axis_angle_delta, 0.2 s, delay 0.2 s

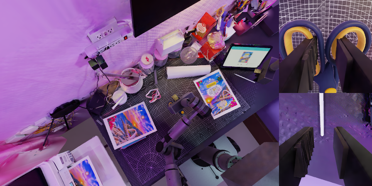R 248 -487 68, -14 -8 -99, 52 -86 0, 25. L 415 84 120, 13 1 -99, 3 -100 0, 21. Camera 423 332 1151, 16 -10 -98, -56 -83 -1

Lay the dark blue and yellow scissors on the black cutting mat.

right position: 0.0 0.0 0.0; gripper: 2.4
left position: -5.2 -3.0 -7.7; rotation: -0.08 0.93 -0.35 5.6; gripper: 1.3
